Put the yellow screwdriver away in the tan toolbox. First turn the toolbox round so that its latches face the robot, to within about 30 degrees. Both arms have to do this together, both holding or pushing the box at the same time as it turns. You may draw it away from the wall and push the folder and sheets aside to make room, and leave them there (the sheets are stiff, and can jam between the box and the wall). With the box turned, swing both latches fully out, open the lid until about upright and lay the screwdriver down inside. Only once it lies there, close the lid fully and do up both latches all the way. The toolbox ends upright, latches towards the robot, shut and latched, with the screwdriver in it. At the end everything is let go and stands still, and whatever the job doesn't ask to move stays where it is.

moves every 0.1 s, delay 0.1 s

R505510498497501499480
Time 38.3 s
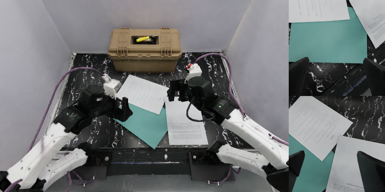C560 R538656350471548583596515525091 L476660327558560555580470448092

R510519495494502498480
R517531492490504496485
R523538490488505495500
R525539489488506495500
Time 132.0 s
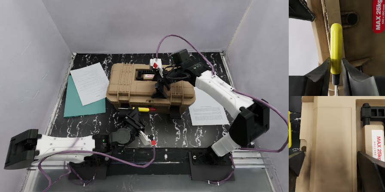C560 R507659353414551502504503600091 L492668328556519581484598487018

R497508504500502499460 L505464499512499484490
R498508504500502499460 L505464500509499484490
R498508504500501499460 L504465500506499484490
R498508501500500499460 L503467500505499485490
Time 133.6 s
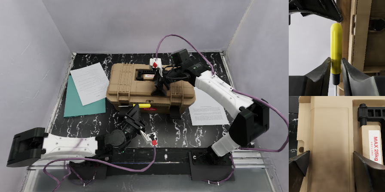C560 R507659354414551504505502600071 L493658327557501582499600500018

R498508500 L501504500
R498508501 L501503500
R498508500 L500503500
R498508500
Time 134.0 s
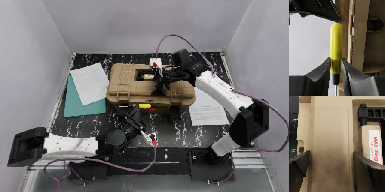C560 R507659354414551504505502600071 L494659328557501582498600500018

R498508500
R498508501
R498508500
R498508500
R498508501
R498508500
R499501501497500499490
R501495502495500499490
R501487504489500499490
R500480506484500500490
R499474508480500502490
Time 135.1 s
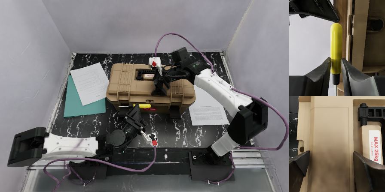C560 R507658355415553501505505600071 L494659328557501582498600500018

R500471511477501504490
R500471512477501504490
R500472513478502505490
R500479510482502504490 L501501505
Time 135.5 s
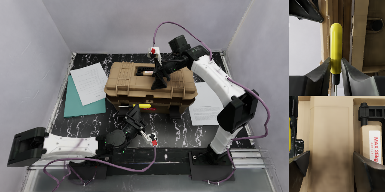C560 R507650357416553491505524597071 L494659327557502582498600500018

R501484508486502504490 L503501510
R501489506490502504490 L507501521
R500492504493502504490 L513501530
R500494504494502504490 L518497535
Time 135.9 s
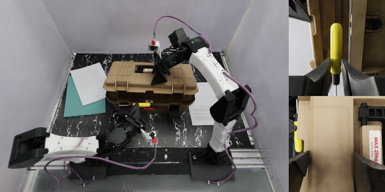C560 R507647359416552486504532594071 L493661331555504583494600499018

R500494503494502503490 L523488535501504495490
R500494504494502503490 L523480528502505493490
R500494504494502504490 L520479522502505493490
R500495503495502503490 L515477513502505493490
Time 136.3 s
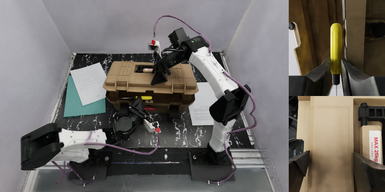C560 R507647359416552486504533594071 L496663342553507584492600497018

R500496503496502503490 L512474508502504494490
R500497502496502503490 L508474507502503495490
R500498501497502503490 L506473507501503496490
R500500500499501502490 L503476506501502496490
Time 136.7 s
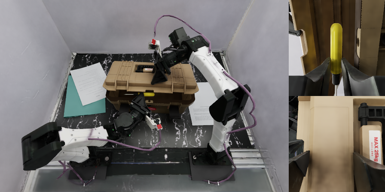C560 R507646360415551486505535594071 L498659344556506583494600497018

R500502499 L503481505501501496490
R500502499500501501522 L504487503501501497490
R500501500500501501522 L504490503
R505496502502504503521 L504490503501501497490
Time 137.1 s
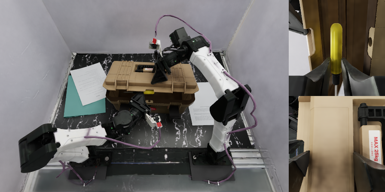C560 R507646360414549486506537593080 L498657345556505582494600497018

R510490503506505504500 L504486503502501496490
R521481506511511507500 L504482504503501494490
R530465507517515510500 L504480504503501494490
R526468505516513508500 L503480504503501494490
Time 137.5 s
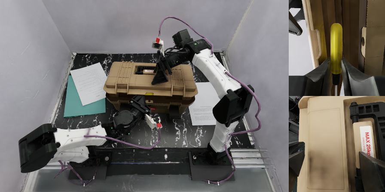C560 R510646361411545491511540591091 L498658345557508582492600496018

R530469506517512507500 L503480504503500494490
R531476508517510506500 L502481503503500495490
R537483507516511505500 L502481503503500495490
R543481506517512505500 L501479504503500495490
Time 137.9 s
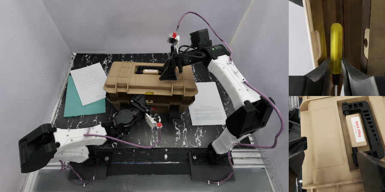C560 R520639363408539508522534591091 L499657345557508582492600496018

R543477503519511504500 L501478504503500495490
R543476501519510504500 L500480504502500496490
R530481500517506502500 L500482503502500496490
R530485500516506502500 L499479504502500496490
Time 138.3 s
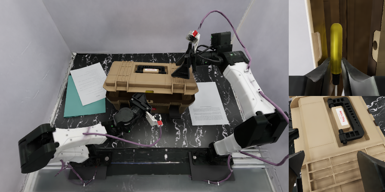C560 R534634365409532525534527590091 L499655346557507582494600496018

R532487500515506502500 L498476506502500496490
R541487500515509502500 L497472508502500496490
R532486500515507501500 L496474506502499496490
R530484498516507500500 L495472509502499497490
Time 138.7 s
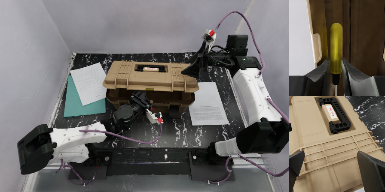C560 R546632367410526536542523588091 L500651348558506581494600497018

R530485499516506501500 L495470512502499497490
R540485501516509501500 L494464517502499497490
R531487501514508500500 L494467513502499496490
R528485506514507500469 L494465516503499496490
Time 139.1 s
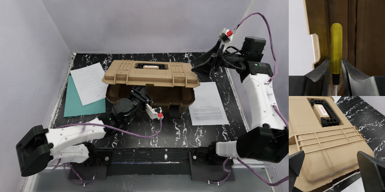C560 R557628368413519546550518585091 L500646352559507581494600496018

R526483511515506500469 L493462521503498496490
R530483515515508500477 L492459524503498496490
R526482525514508500500 L492458531503497496490
R517482534513506500500 L492462535503496496490
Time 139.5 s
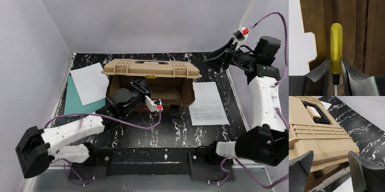C560 R567624371417511554555513582061 L500638357560507580494600495018

R512484540512505500500 L493467536503497497490
R510482539512505500500 L492473540502497498490
R508476534514505498500 L492479542502497499490
R505473527514505497500 L493485540501497500490
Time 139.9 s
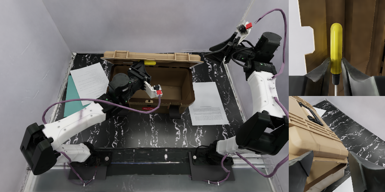C560 R570623381417506556556514582061 L499628368560504580498600497018

R503476519513505496500 L494493541
R501483512511505496500 L495499539
R500488507509505497500 L497504536
R499490506508505497500 L497509532498498502490
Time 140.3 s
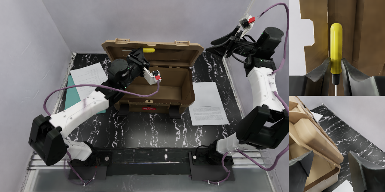C560 R572619385417503556556510582061 L498622381559501581500600500018

R499491506508505496500 L498513526497499502490
R499493506507505496500 L499515521497499502490
R500494505506505497500 L498516518497499502490
R500494503506504497500 L499516514497499502490
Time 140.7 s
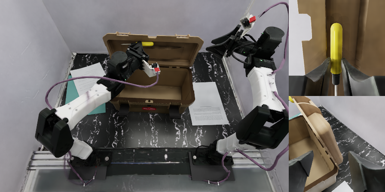C560 R572619386418502558558508581061 L497622388558500581500600500018

R499494501505502498500 L500516512497499502490
R499495499503501498500 L500516512496499502490
R499496498 L501516513497499502490
R499499498 L501516512497500502490
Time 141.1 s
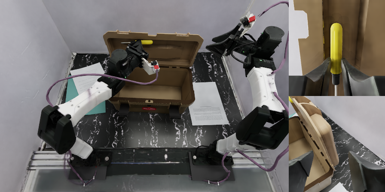C560 R572617388420502560560503580061 L496622391557500582500600500018

L502516510497500502490
L501516507497500502490
L501516505496499502490
L501516504496499502490
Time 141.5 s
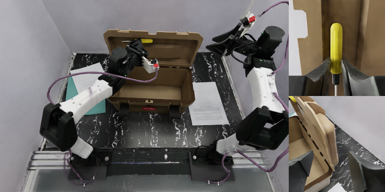C560 R572617387420502560560502580061 L496622393558500582500600500018

L501516503496499502490
L501516503496499502490
L501516503496499502490
L501514503497499502490
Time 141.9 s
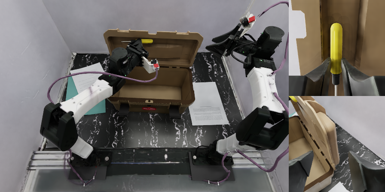C560 R572618387420502560560503580061 L497623394558500582500600500018

L500511501497499501490
L500508500
L499506499
L499506499
